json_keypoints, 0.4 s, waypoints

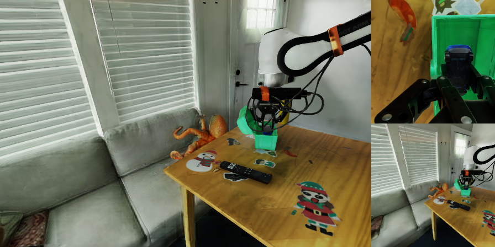R 610 -124 59, -2 -1 -100, 91 41 -2, 30. Camera 354 536 374, 68 -62 -38, -70 -71 -9
{"arm": {"points": [611.8, -122.6, 179.3, 587.0, -134.7, 59.8, 632.8, -114.0, 58.8]}}

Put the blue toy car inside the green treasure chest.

{"arm": {"points": [615.2, -119.5, 159.7, 606.4, -124.2, 39.6, 624.8, -115.7, 39.7]}}
